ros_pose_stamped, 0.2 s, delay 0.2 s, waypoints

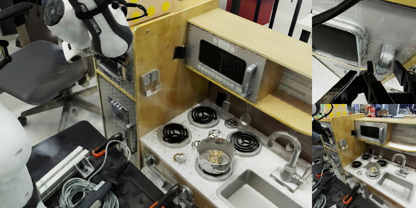R 466 289 398, 64 23 -74, 34 -94 1, 35. Camera -3 -491 958, 48 61 -63, 79 -62 0
pose: {position: {x: 0.4659, y: 0.2892, z: 0.3978}, orientation: {x: -0.917, y: -0.163, z: -0.358, w: 0.061}}
gripper: {position: 0.0351}

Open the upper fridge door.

pose: {position: {x: 0.4642, y: 0.2889, z: 0.3982}, orientation: {x: -0.918, y: -0.161, z: -0.356, w: 0.062}}
gripper: {position: 0.0357}
